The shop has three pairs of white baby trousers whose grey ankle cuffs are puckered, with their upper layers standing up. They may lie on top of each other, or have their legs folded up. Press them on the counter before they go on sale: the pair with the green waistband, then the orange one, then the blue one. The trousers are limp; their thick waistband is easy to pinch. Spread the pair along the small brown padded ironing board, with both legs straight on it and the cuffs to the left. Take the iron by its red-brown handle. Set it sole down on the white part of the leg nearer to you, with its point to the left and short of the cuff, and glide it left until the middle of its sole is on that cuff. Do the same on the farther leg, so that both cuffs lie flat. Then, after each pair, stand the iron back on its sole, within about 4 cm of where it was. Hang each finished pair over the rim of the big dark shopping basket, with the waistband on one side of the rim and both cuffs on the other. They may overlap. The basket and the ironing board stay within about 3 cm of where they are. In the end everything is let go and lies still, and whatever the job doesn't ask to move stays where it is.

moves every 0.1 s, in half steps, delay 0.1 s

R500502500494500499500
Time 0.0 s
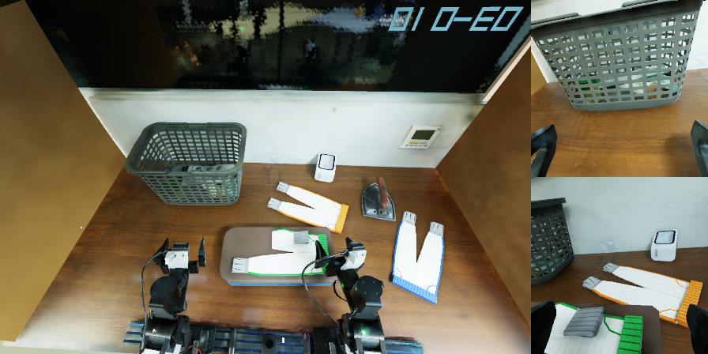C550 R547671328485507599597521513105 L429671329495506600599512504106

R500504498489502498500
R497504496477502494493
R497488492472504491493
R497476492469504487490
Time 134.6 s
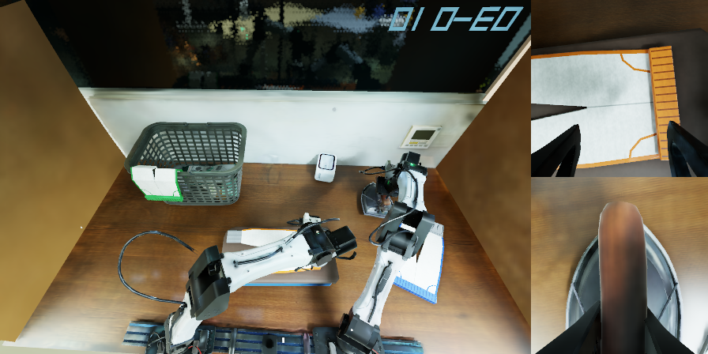C550 R618699394505592540598504479029 L525679326498588548599506492067

R520508497498510488490 L531506489495492493500
R520506499500510488490 L529506489495494495500
R519510495498510488490 L527506489497496494500
R516510487494510491490 L525504490497496494500
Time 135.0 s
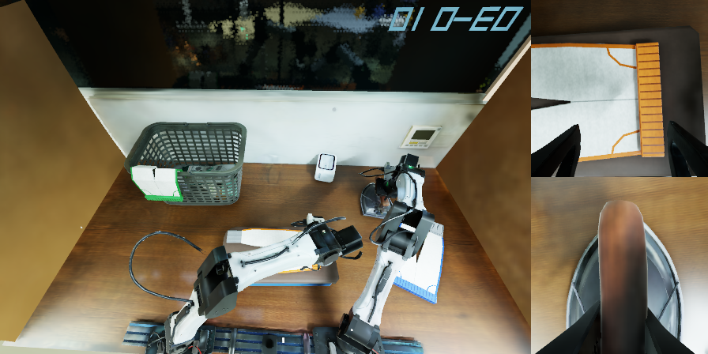C550 R618701396506591541598504479029 L529680325500589545600502496067

R514512485492510491490 L521504490
R514516485492510491490 L519502493497496496500
R514516485492510491490 L515504493
R514516485492510491490 L511504494
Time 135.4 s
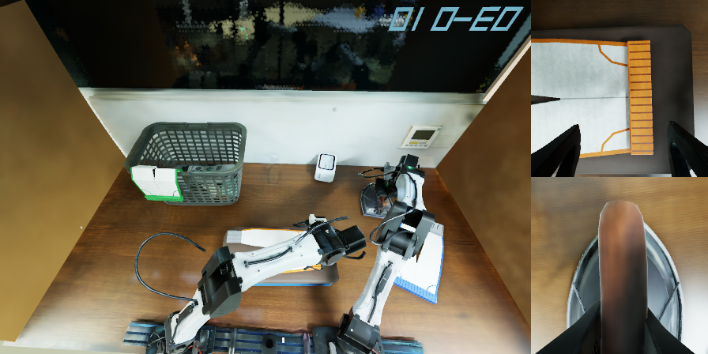C550 R618701396506590542598503479029 L532680325501590544600500498067

R514516485490510492490 L507502495
R514516485491510493490 L507502495
R514514485491510493490 L505502495
R514516485490510492490 L505502495
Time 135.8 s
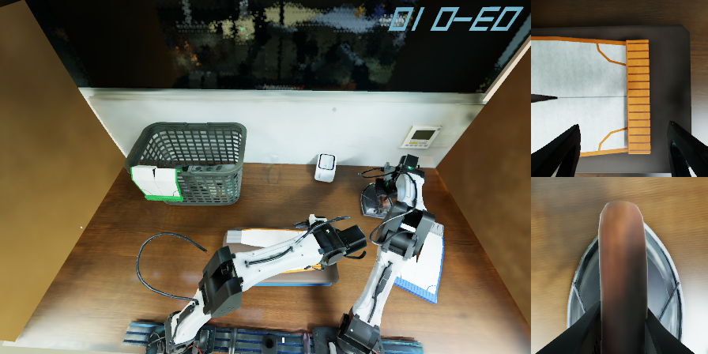C550 R618701396506590542598503479029 L532680324501590543600499498067

R514514485491510493490 L505502495
R514514485491510493490 L504500497
R514514485493508493490
R512512488493506495490
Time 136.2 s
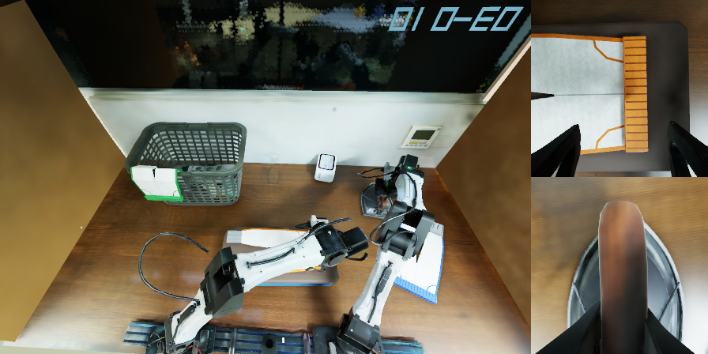C550 R619701396507590542597503477029 L533681324501590543600499498067

R510514488493504495490
R508512490493502495490
R508512490493502495490
R509510492495500495490
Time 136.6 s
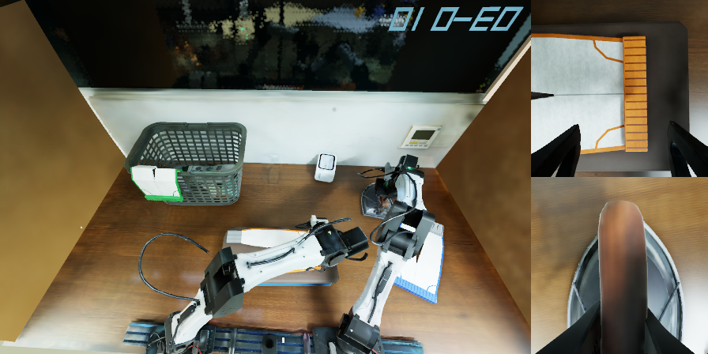C550 R619701395508591542597503476029 L533681324501590543600499498067

R507510493495500495490
R507510493495500495490
R507510493495500495490
R507510493495500497490
R505510493495500497490
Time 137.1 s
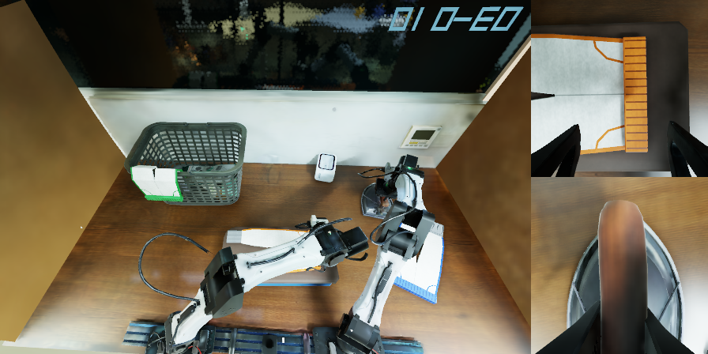C550 R619701395509591541597502475029 L533681324501590543600500498067

R505510495
R505510495
R505508495
R505510495
R505508495
R505508495
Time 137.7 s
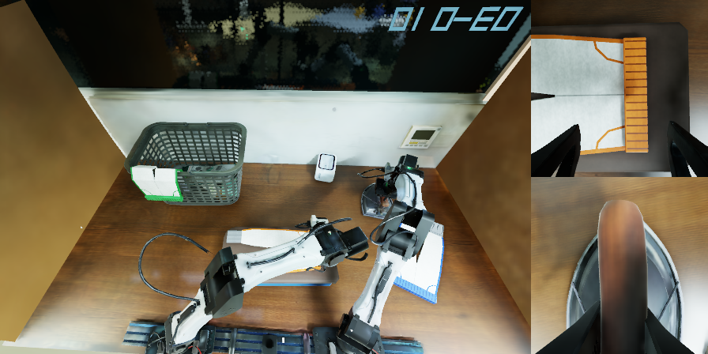C550 R619701395509591541597501475029 L533681324501590543600500498067

R503508495
R504508497
R502508498
R502508498
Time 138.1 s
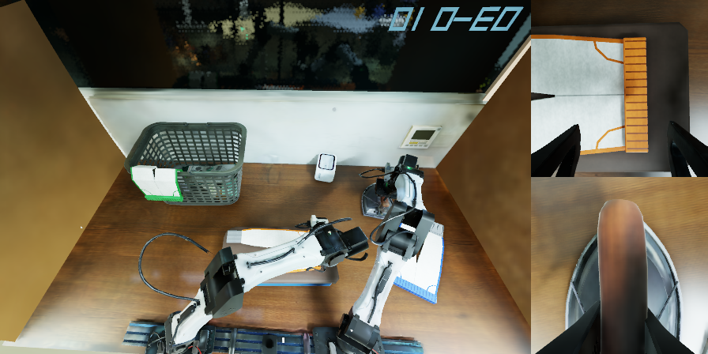C550 R619701395510591540597500475029 L533681324501590543600500498067

R502508498
R502508498
R502508498
R502508498
R502506498
R500506498
R500506498
R500506498
R500506498498498500540
R500506498498498500540
R496504503501500504539
R471502517509498515510
R461502523509498519500
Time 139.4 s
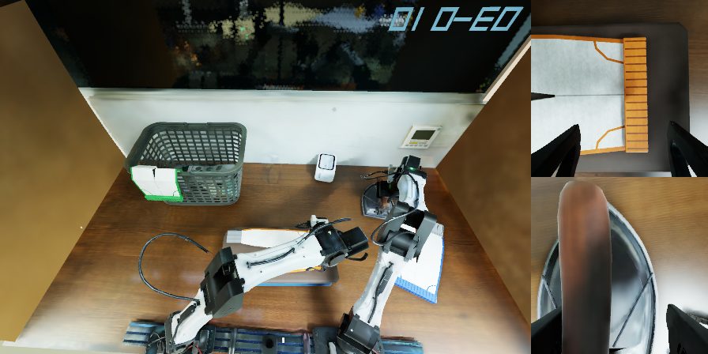C550 R625702391518592536596491474074 L533681324501590543600500498067

R461502521509498519500
R465502520509498517500
R472502517509498515500
R475482508506496511500 L505520507
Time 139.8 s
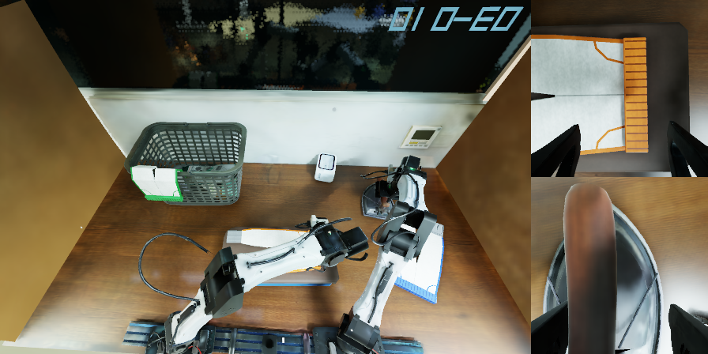C550 R624702392515592537596495473076 L533681324501590543600500498067

R479462498503496508500 L511540514
R484438489 L509552517
R492416491508498499500 L500558514497498507500
R500396498513498494500 L494552511497498509500
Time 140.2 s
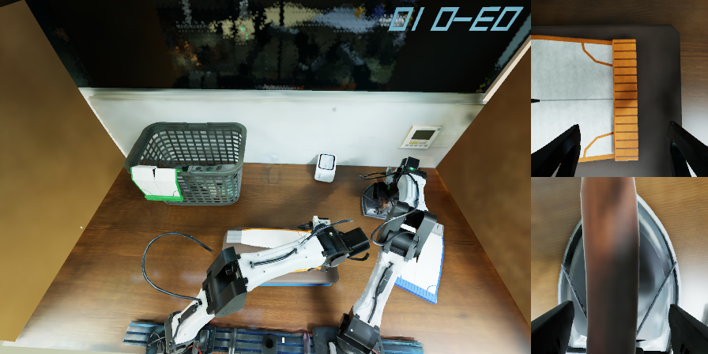C550 R620703389508594533597501474076 L536684325503590544600497498067

R505386503515498491500 L494544513497498507500
R509392503515500491500 L492536514499498506500
R509408505515498491500 L491538516499498506500
R507420503513498492500 L493538516
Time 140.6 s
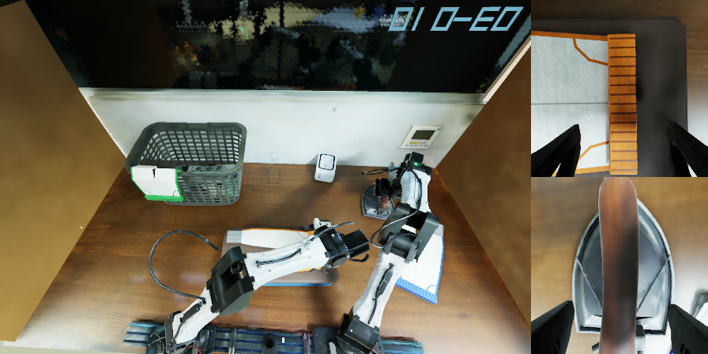C550 R619695388508594534597501474076 L537688326502590544600498499067

R507424503513498492500 L490538514499498506500
R507424503513498492500 L488538514497498507500
R507420503513498492500 L488538514497500507500
R507420503513498492500 L488538514497500507500
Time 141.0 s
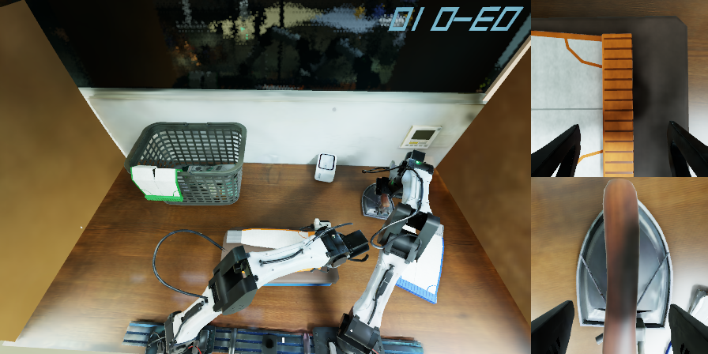C550 R618692387508594534597501474076 L538691327502590544600498499067

R507422505513498492500 L488536510497500507500
R507428505513498492500 L487532508497500507500
R509436507513498492500 L487528506497500507500
R507440505511498492500 L487524506497500507500
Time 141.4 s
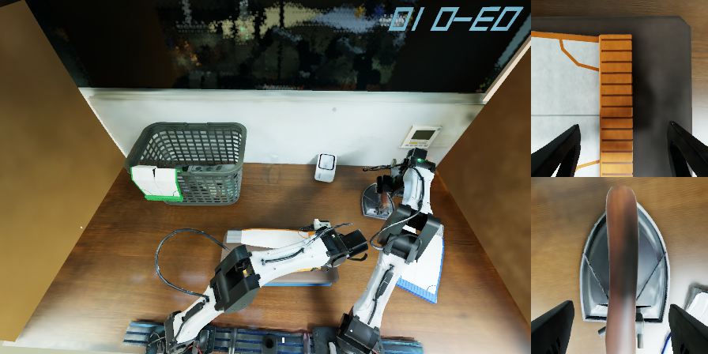C550 R618690387508594534597501474076 L538693328502590544600498500067

R507442505511498492500 L487522506497500507500
R509444505513498492500 L487520506
R509446505511498492500 L487518506
R507450505511498492500 L489516504
